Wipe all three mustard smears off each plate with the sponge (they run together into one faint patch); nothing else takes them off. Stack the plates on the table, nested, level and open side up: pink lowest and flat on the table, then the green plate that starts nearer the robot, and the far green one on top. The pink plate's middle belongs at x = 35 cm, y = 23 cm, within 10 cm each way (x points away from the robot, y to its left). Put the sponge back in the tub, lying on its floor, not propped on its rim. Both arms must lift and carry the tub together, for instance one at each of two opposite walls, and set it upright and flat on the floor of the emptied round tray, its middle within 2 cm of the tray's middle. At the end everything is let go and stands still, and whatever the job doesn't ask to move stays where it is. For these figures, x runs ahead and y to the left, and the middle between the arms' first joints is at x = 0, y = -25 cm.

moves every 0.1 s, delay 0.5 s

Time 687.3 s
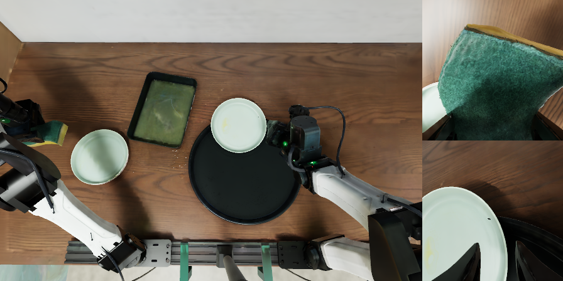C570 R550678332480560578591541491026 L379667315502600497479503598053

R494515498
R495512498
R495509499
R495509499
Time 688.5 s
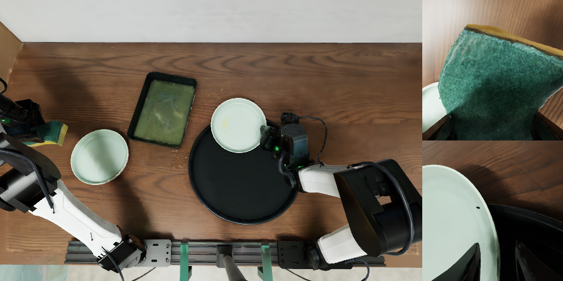C570 R547692332478560577590543492026 L379667315502600497479503598053

R500501500501501499492
R500501500500501499485
R500500500500500500487
R501499501500500500490
R500499500500500500494
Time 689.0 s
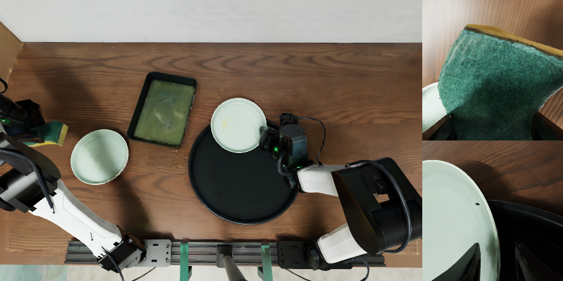C570 R546692332478559577590543492023 L379667315502600497479503598053

hold
hold
hold
hold
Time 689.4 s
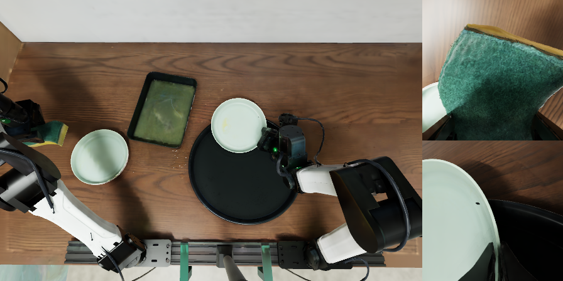C570 R546692332478560577590543492004 L379667315502600497479503598053

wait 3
R500490501
R500481500
R500466503495500498497
R498452508493500497497
R490441514492499498497
R482436518494498498497
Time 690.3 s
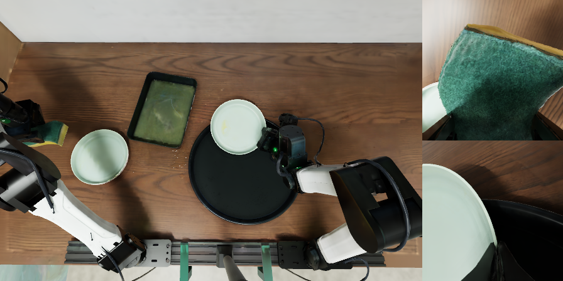C570 R546692331479561576590543491003 L379667315502600497479503598053

R464445516499496500497
R450457513503496502497
R441472506504496503497
R438482504503497504497
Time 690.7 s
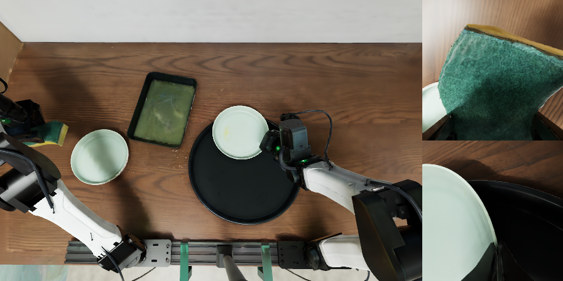C570 R548687326484577562593534482003 L379667315502600497479503598053

R437490502502497503497
R437492501502498503497
R435491501503498504497
R435490502504498504497
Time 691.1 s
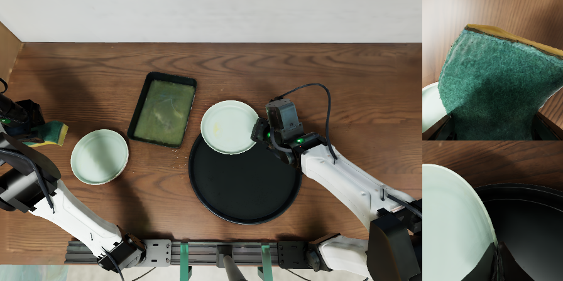C570 R534675327481580557595530489003 L379667315502600497479503598053

R435491501503498504497
R435491501503498504497
R434491501503498504497
R433491500503498505497
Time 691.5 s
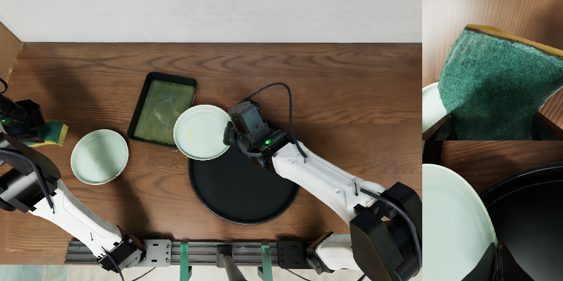C570 R513675324476581554595530497003 L379667315502600497479503598053

R432491500503497505497
R432492499502497504497
R432492499502497504497
R431493498502497505497
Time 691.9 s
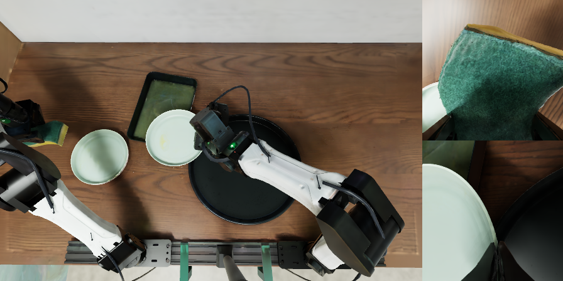C570 R492675321472580553595530505003 L379667315502600497479503598053

R432495497502497505497
R432498497502497505497
R434503497502498504497
R436508497502499504497
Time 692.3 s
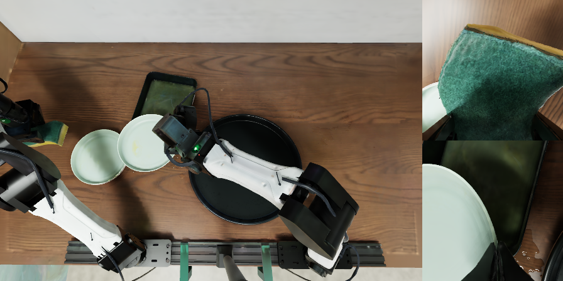C570 R470676318468580551595531512003 L379667315502600497479503598053

R446510498502500504497
R456511499502501505497
R473504502502502504497
R485497504502503504497
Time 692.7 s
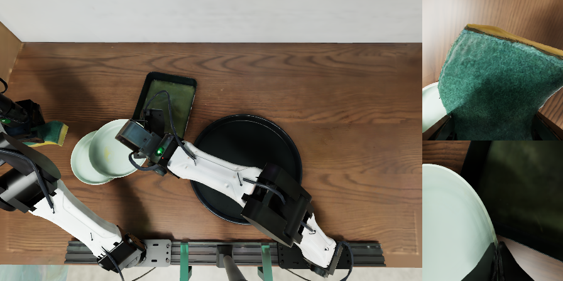C570 R449677315464580549593531518003 L379667315502600497479503598053

R491493505502503504497
R492492505502503504497
R493493504501502504497
R493495504501502504497
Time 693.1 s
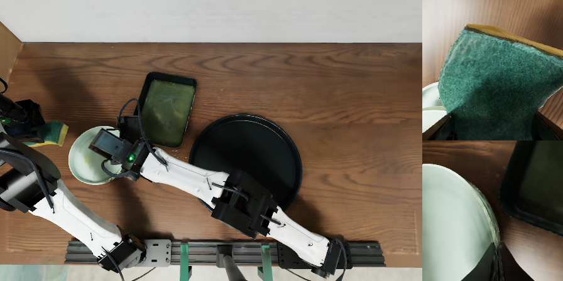C570 R435683313463579548593531520003 L379667315502600497479503598053

R494497502501501503497
R496498502
R497499501
R498499500
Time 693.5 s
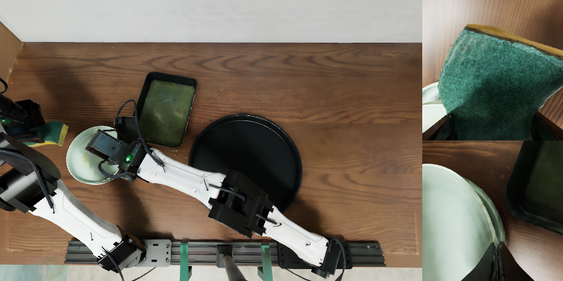C570 R434682314463579549593532519003 L379667315502600497479503598053

hold
hold
hold
hold
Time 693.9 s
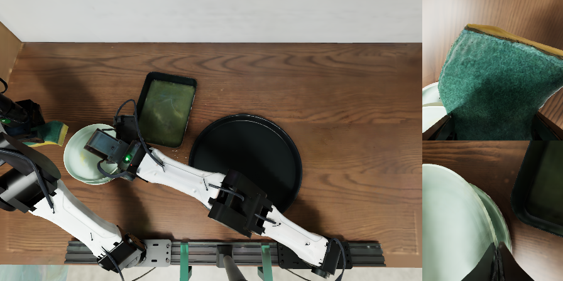C570 R434682314462578550592534519003 L379667315502600497479503598053

R499508500 L511500497500499500490
R499515501499500500497 L522500495500497499490
R500523500 L538495492501495500490
R502527499497500499497 L551486494504494503490
